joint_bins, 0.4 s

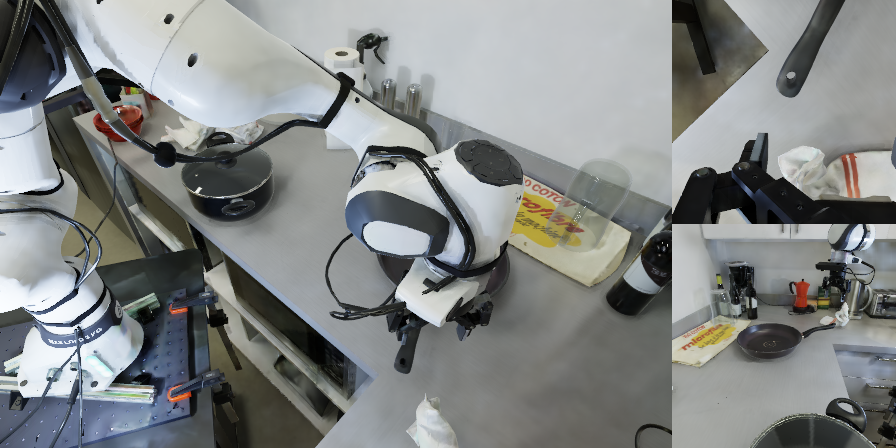R joints -8 17 -18 -110 7 126 73, 559 -259 210, 0 2 -100, 98 -22 0, 88. Camera 322 -529 779, 21 69 -70, 96 -29 0

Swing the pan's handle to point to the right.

143 133 129 123 130 137 180 255
